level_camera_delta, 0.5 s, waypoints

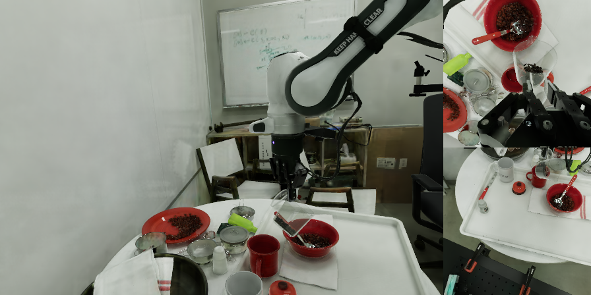R 149 284 603, -1 100 0, 38 0 -93, 24. Camera 520, -2 24 97, 100 7 0

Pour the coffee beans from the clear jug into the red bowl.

R492501518492488517476
